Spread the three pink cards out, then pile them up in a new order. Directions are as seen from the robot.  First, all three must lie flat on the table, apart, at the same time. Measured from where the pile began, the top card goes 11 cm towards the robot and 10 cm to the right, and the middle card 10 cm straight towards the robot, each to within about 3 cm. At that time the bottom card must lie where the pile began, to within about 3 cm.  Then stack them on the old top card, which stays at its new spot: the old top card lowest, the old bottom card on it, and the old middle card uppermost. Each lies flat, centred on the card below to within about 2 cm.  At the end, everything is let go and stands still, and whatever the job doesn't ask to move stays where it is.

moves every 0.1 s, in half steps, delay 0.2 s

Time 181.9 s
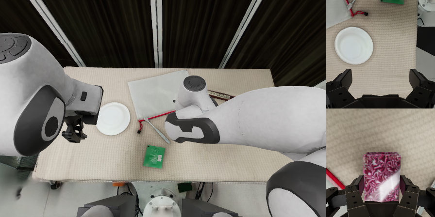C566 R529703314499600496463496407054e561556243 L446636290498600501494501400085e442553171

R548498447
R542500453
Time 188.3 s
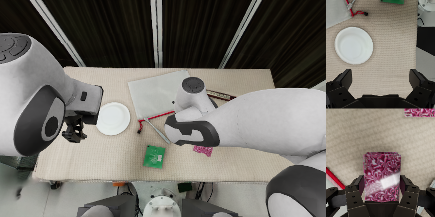C566 R527704314500600498464498407054e560557244 L446636290498600501494501400085e442553171

hold
hold
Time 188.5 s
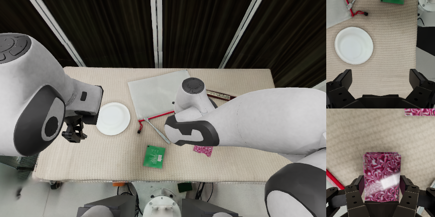C566 R527704314500600498464498407054e560557244 L446636290498600501494501400085e442553171

hold
hold
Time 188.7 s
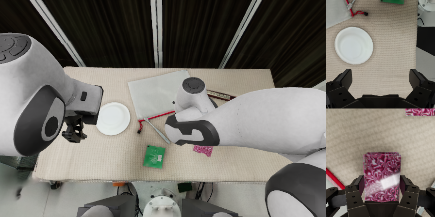C566 R527704314499600498464498407054e560557244 L446636290498600501494501400085e442553171

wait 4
R501498476
R503498454
R503498432
R504500429
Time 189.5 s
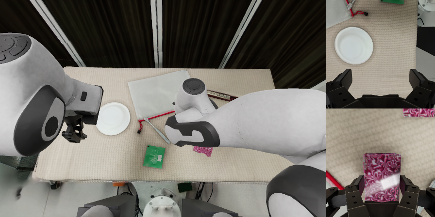C566 R528703310499600498464498407054e560555241 L446636290498600501494501400085e442553171

R502502441
R503510443
